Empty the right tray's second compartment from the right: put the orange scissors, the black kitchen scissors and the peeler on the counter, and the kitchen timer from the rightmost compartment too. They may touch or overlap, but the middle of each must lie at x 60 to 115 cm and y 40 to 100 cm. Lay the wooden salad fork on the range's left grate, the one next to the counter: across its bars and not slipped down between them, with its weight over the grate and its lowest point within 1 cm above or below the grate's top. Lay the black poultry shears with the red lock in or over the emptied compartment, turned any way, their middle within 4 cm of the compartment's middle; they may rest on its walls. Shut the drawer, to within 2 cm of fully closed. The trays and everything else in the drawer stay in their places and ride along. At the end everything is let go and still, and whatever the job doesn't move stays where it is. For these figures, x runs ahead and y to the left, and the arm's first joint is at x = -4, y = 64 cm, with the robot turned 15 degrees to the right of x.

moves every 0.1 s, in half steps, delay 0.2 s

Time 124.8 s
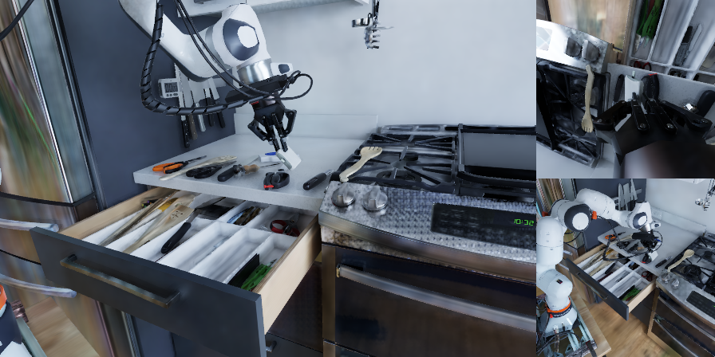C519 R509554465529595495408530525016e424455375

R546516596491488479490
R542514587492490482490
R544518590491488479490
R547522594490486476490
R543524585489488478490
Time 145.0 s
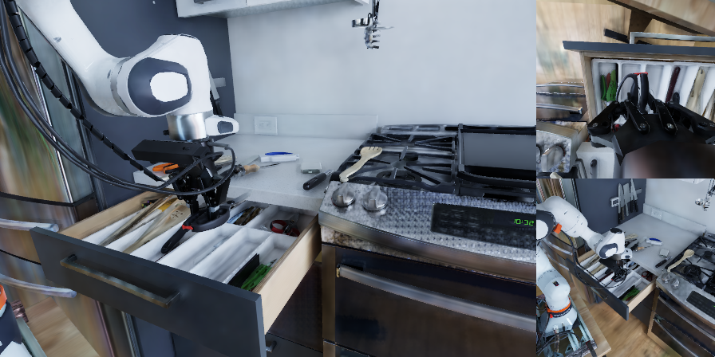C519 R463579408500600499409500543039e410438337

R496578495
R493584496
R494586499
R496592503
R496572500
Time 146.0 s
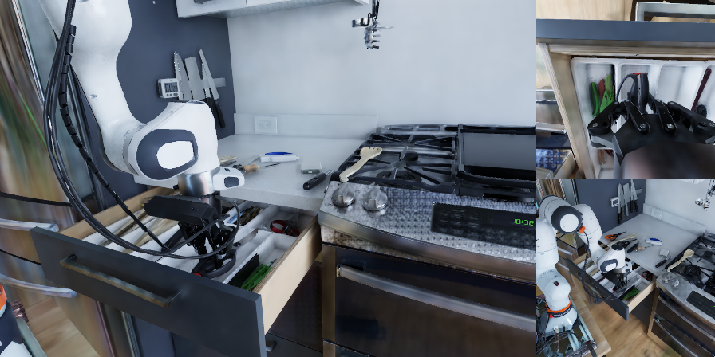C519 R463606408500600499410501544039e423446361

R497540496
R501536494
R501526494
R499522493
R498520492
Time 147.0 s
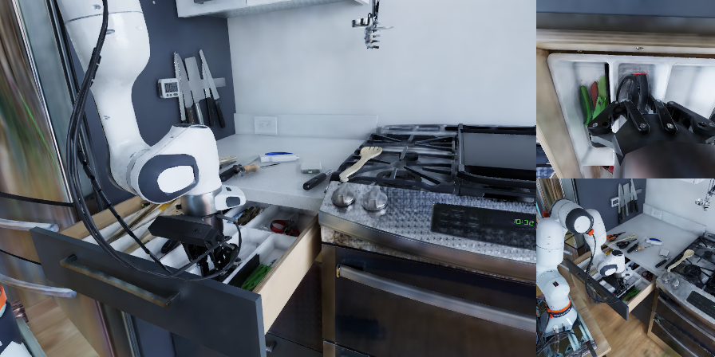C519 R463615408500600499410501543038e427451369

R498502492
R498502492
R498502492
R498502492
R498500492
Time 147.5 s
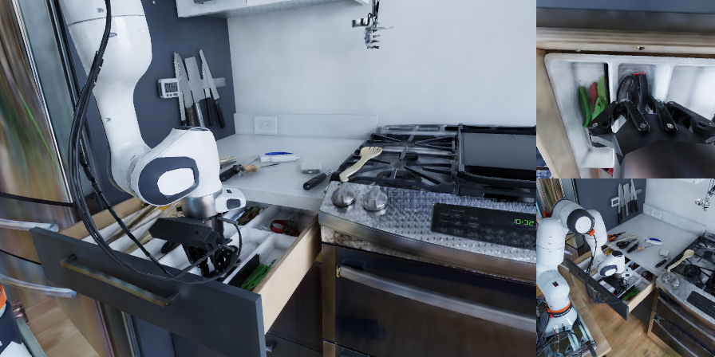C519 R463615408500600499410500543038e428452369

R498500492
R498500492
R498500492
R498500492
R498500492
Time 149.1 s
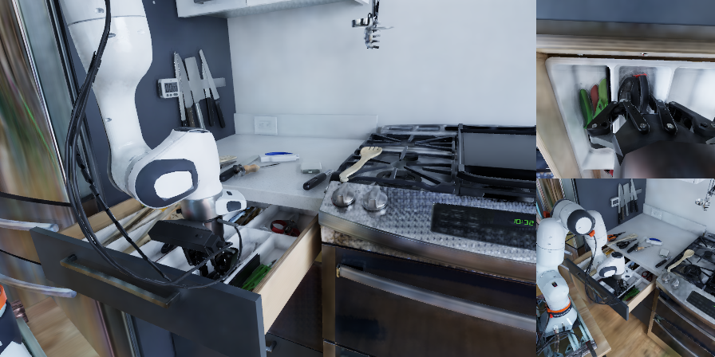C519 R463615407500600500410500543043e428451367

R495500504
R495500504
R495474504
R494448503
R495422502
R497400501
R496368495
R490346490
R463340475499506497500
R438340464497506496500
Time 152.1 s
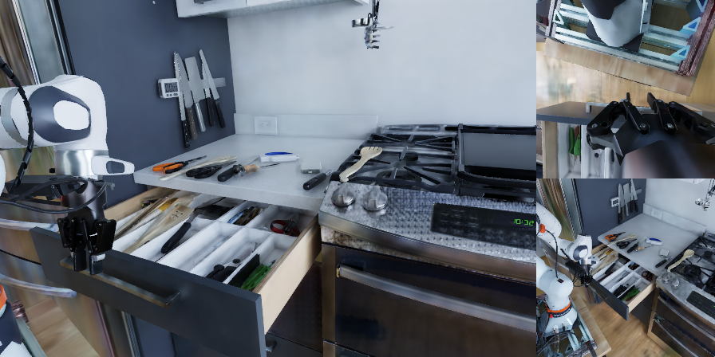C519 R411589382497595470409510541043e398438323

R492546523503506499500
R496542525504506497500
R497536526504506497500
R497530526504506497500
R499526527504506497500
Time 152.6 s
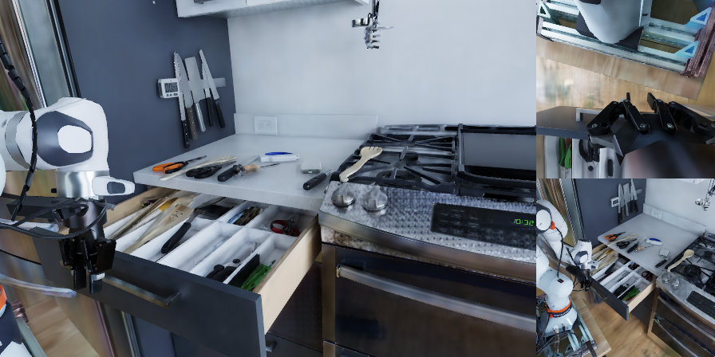C519 R409598380496595470410509542043e402437336

R501524528504506497500
R503524529503506495500
R504522530503506495500
R506516531503504495500
R506512531505504496500
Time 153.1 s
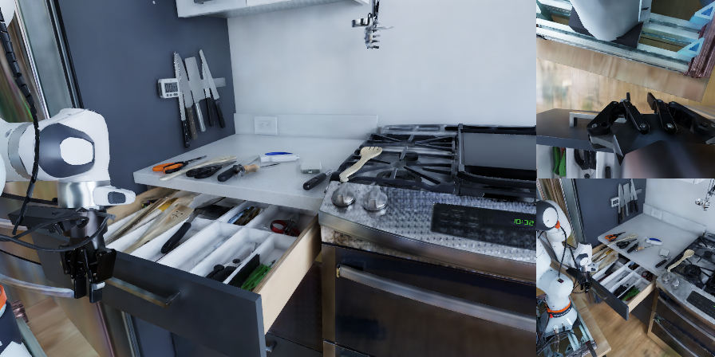C519 R409602380495595469410509542043e403438342

R506506531505504496500
R506504531505504496500
R507502529505504496500
R509502530505504496500
R507502524
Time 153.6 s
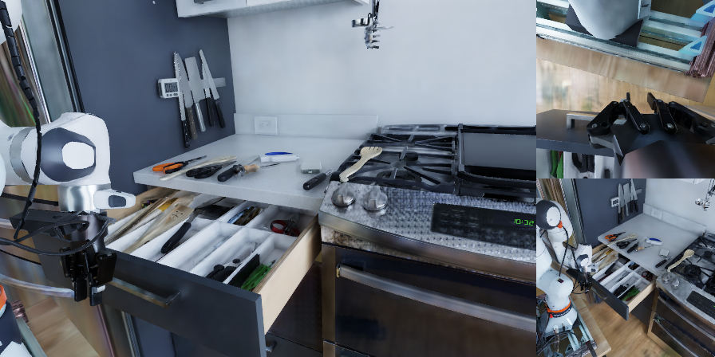C519 R409602381495595470410509542043e404438344

R505502516
R502502508
R504502502
hold
R504500497
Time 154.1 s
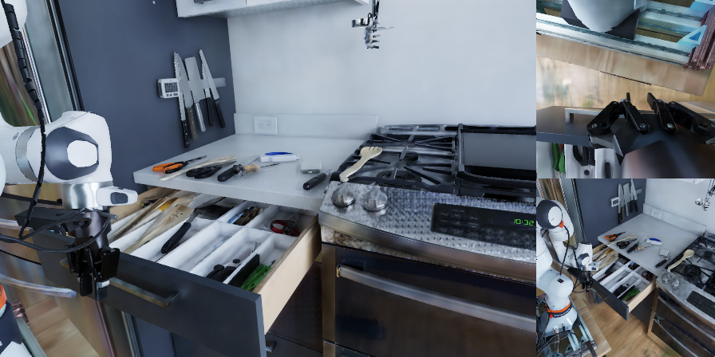C519 R409603384497596471411510544043e404439346

hold
hold
hold
hold
hold
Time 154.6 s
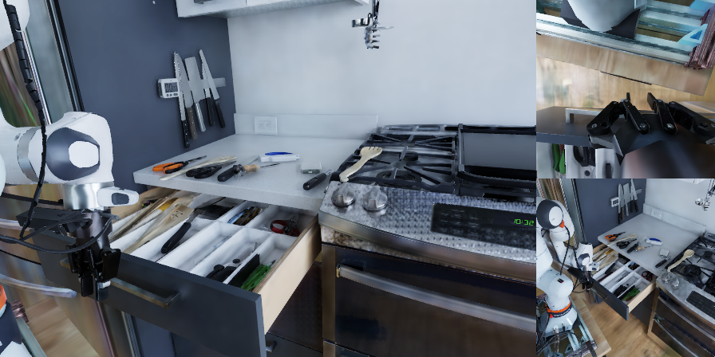C519 R410603384496596471411510544043e405439346

R506498510504500500500
R513498523509500500500
R518498535512500500500
R522498539513498500500
R531500556514498499500
R538500576517498498500
R540500577516498500500
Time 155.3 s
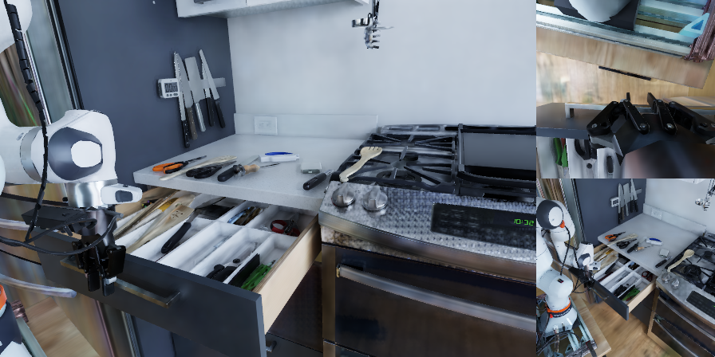C519 R412603389497597477411508545043e406439347

R548500592517500498500
R552500601519500499500
R548500597517498498500
R551500603517498498500
R552500606520498497500
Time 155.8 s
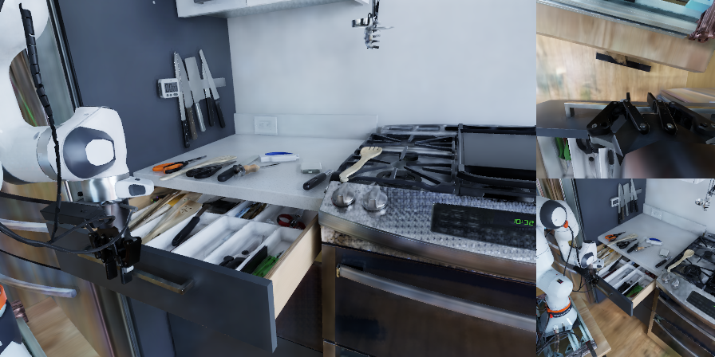C519 R419603401499599486411505546043e408440351

R548502597517498498500
R549502602518498496500
R550502605518496496500
R548502597517496498500
R549502602518498496500
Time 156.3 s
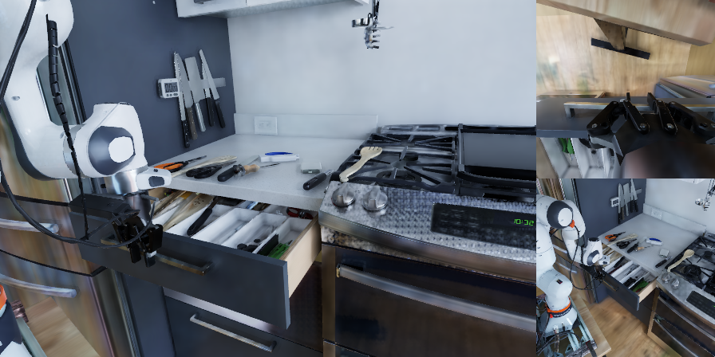C519 R425603414501600495411503546043e411442357

R552500606520498497500
R548500597518498496500
R551500603518496496500
R552500606518496496500
R548500599518496496500
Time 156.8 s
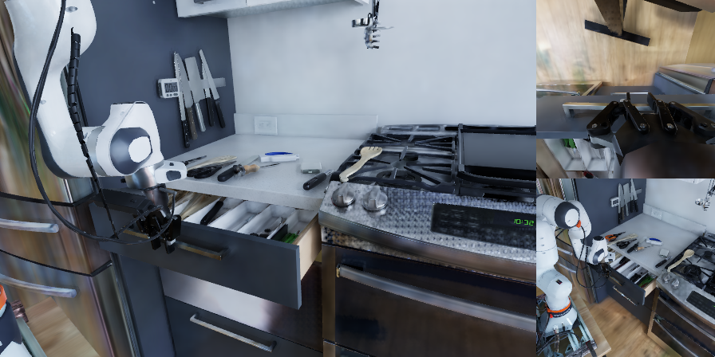C519 R432603428503600505412500547043e415445363

R550498605519498494500
R553498608521498495500
R542498589516496495500
R545498593516496495500
R545498597519496494500
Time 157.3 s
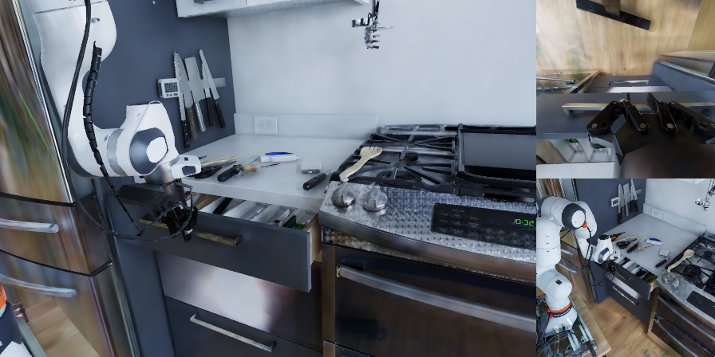C519 R440603442505599514411498546043e418449370

R543498596517496493500
R543498596517498493500
R541498588515498494500
R536496581512498495500
R531496572512496495500
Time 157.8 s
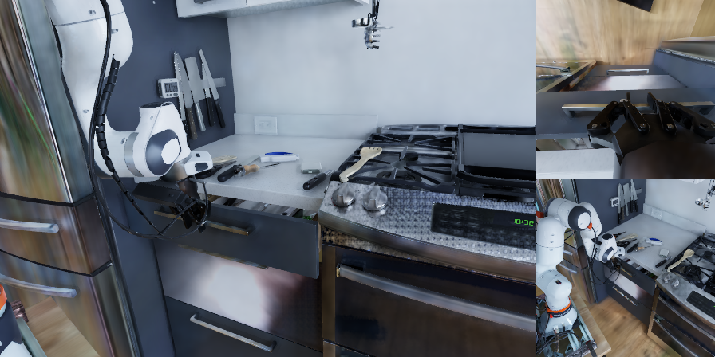C519 R446603454507597522411496546043e421453375

R529496568509496496500
R526496562509496496500
R523496558506496497500
R520496552506496497500
R515496543506496497500
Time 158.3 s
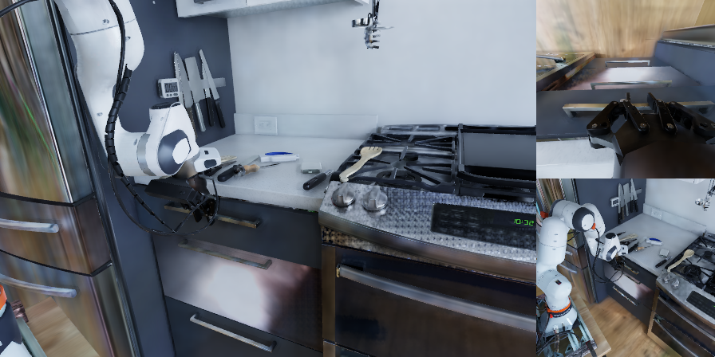C519 R451603463509596526411496546043e423456379

R513496539505496498500
R512496536505496498500
R513496539505496498500
R512496541505496498500
R510496540505496498500
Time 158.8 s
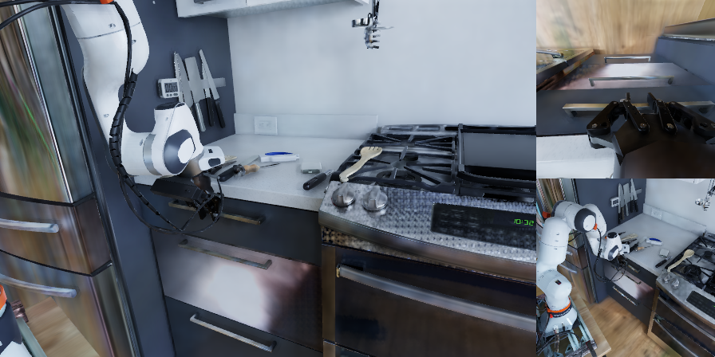C519 R453604466510596527411496546043e423458380

R509496534
R506496531
R504496525
R502496522
R500496521
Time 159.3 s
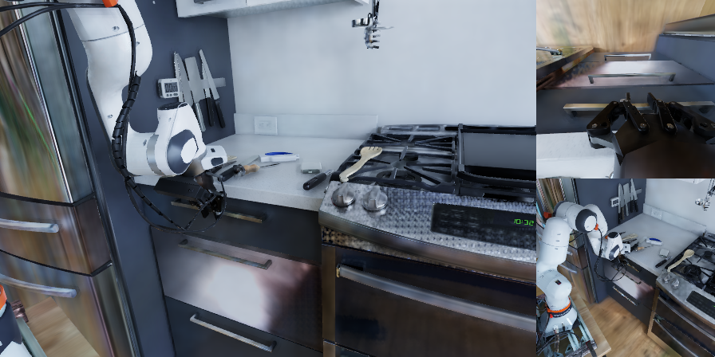C519 R454604468510596528411496546043e424459381

R500496521
R500496521
R499496518
R497496514
R494496511
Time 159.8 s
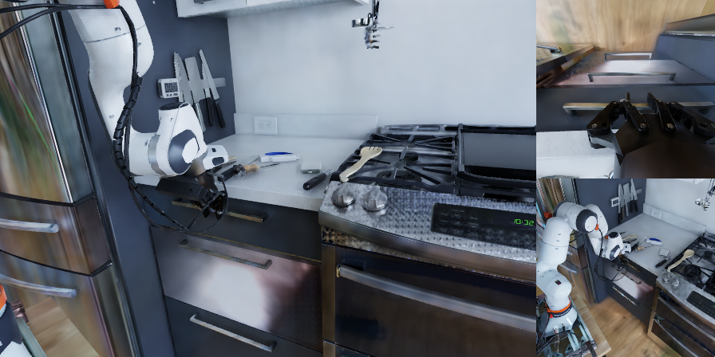C519 R455604470510595528411496545043e424459381

R495494509
R495494509
R483490481497502501500
R472484455492502502500
R460460428485502506500
R448434399480502507500
R444404385476502510500
R452416396480502507500
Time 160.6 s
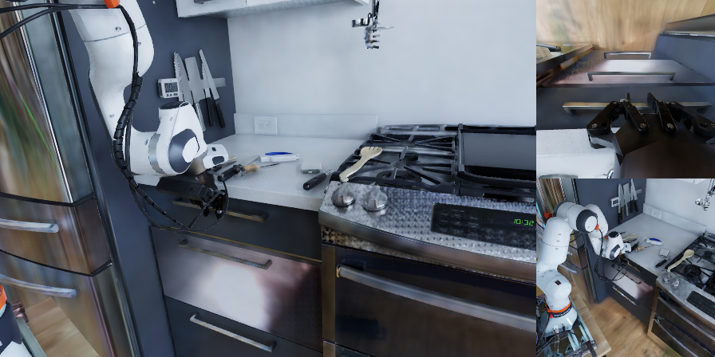C519 R453602468509596527410496544043e423457379

R456404396478502506500
R457410399478502506500
R455410398477502508500
R461436413482502508500
R468462425485502506500
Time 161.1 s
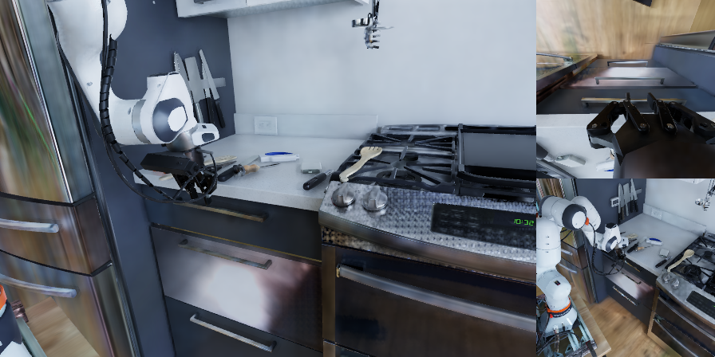C519 R448583459507598519411498545043e417447365

R472490435488500505500
R475506441488500505500
R477512446490502506500
R478510449490502506500
R482504458493502505500
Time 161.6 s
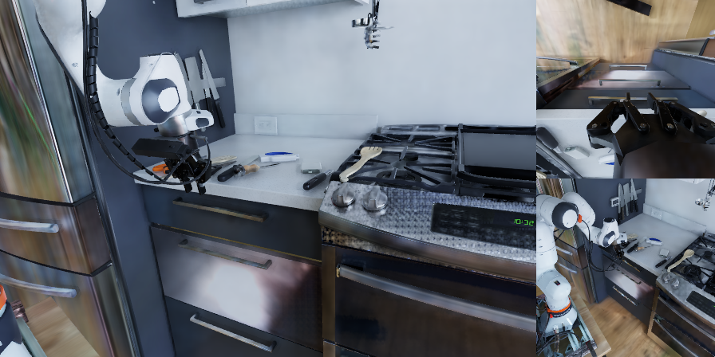C519 R447579456507598516411498545043e414443359

R488496473
R492492485
R498492495
hold
R503502504
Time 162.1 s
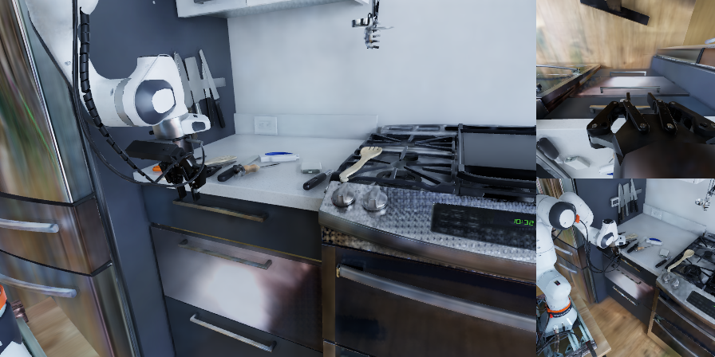C519 R445580450504599513411498546043e413442357

R502504505
R502506505
R502506505
R502506505
R502506505
R502506505
R502504505
R502504505
R503502506
R502500508
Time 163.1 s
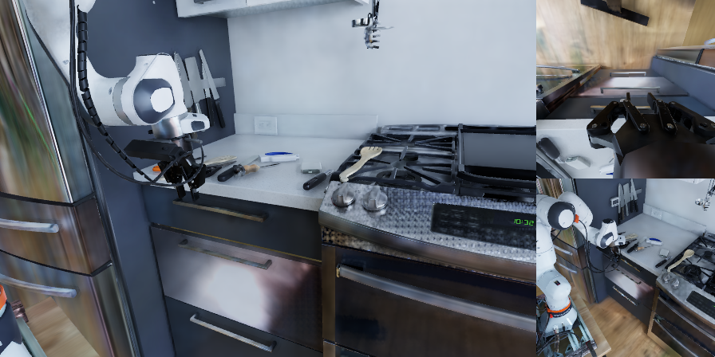C519 R444580450504599513411498546043e413442356

R502498508
R502498505
hold
hold
hold
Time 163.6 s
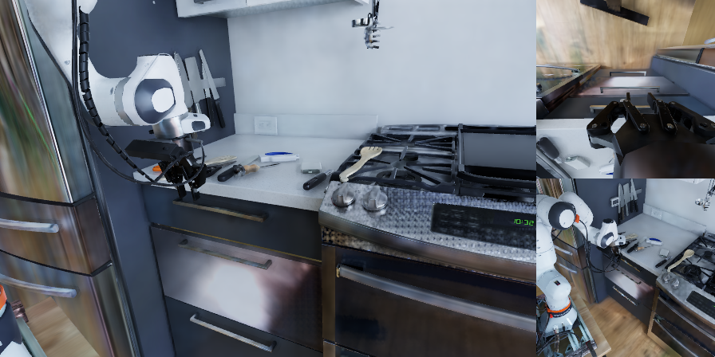C519 R445580450504599513411498546043e413442356

hold
hold
hold
hold
hold
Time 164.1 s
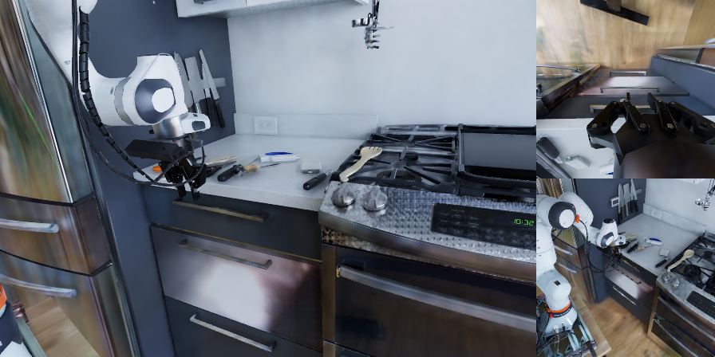C519 R445580450504599513411498546043e413442356

hold
hold
hold
hold
hold
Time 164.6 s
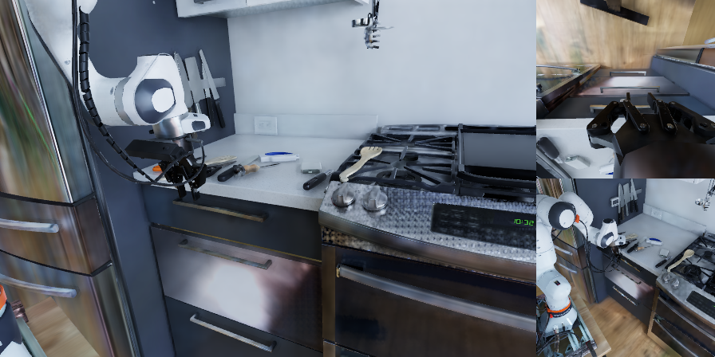C519 R445580450504599513411498546043e413442356

hold
hold
hold
hold
hold
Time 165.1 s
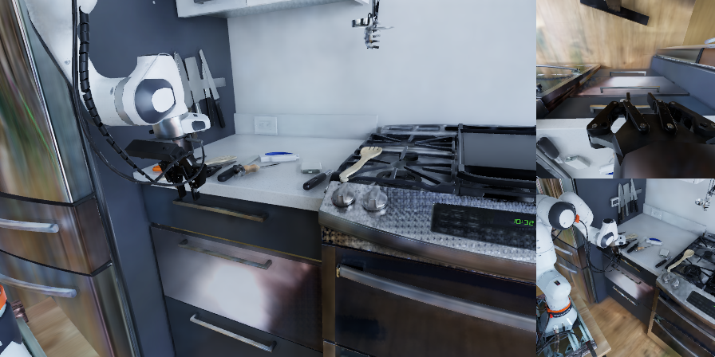C519 R445580450504599513411498546043e413442356

done
